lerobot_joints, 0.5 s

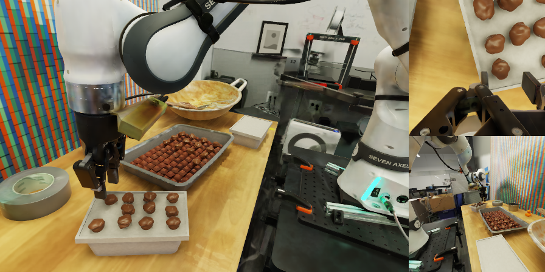R joints 19 37 21 -99 -17 133 30, 528 411 102, -1 0 -100, -31 95 0, 42. Camera 213 680 414, 35 -83 -43, -90 -43 9
{"j1.pos": 19.0, "j2.pos": 37.2, "j3.pos": 21.4, "j4.pos": -98.6, "j5.pos": -17.4, "j6.pos": 133.1, "j7.pos": 30.4, "grip.pos": 50}

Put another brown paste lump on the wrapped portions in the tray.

{"j1.pos": 18.9, "j2.pos": 36.6, "j3.pos": 21.4, "j4.pos": -99.5, "j5.pos": -17.3, "j6.pos": 133.5, "j7.pos": 30.6, "grip.pos": 50}
